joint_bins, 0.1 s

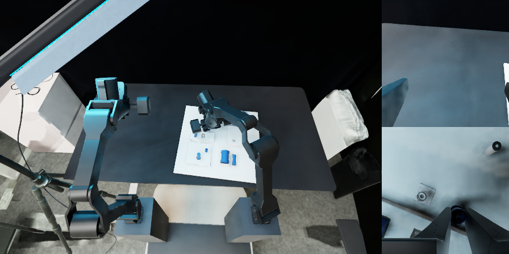R joints 26 117 84 -43 3 11, 394 -64 32, 24 6 -97, 26 -96 0, 10. L joints 0 69 74 -44 0 0, 352 252 284, 78 0 -63, 0 -100 0, 86. Camera -134 4 867, 54 2 -84, 0 -100 -2

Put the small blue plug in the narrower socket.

128 127 131 124 128 128 0 128 128 128 128 128 128 254
